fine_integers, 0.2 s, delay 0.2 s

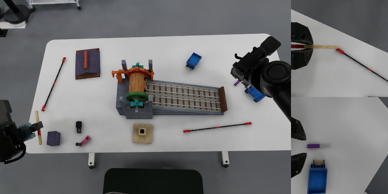R 561 -380 70, 24 -27 -93, -75 -66 0, 28. L 354 480 62, 45 15 -88, 33 -94 1, 8. Camera 146 -4 860, 39 4 -92, 2 -100 -4
56131,-38028,7042,26863,-12171,4973,2832,35360,47953,6175,-29350,-5095,-7510,767

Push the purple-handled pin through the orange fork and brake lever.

56129,-38030,7041,26866,-12154,4986,2849,38069,45930,7630,-30379,-1160,-8436,0
